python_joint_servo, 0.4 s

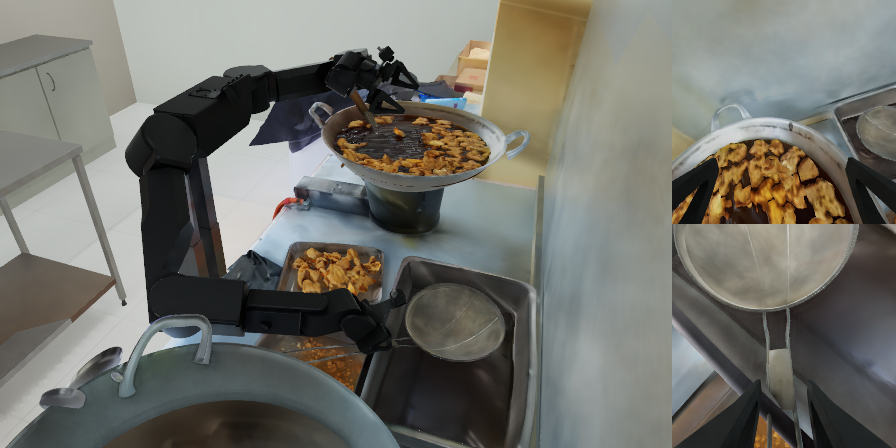R joints -47 45 52 -73 -64 22 51, 543 -264 108, 40 43 -81, 65 -75 -8, 36. L joints 91 -50 -77 130 38 58 -82, 458 202 481, 94 0 -35, -12 -94 -31, 99. Camera 698 -1001 924, -28 78 -56, 94 34 0
right.servo_j([-0.828, 0.786, 0.914, -1.272, -1.123, 0.390, 0.894])
right.gripper.move(0.036)
left.servo_j([1.589, -0.866, -1.341, 2.272, 0.660, 1.007, -1.440])
left.gripper.move(0.099)

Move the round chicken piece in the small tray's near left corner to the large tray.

right.servo_j([-0.869, 0.737, 0.925, -1.464, -1.102, 0.311, 0.992])
right.gripper.move(0.038)
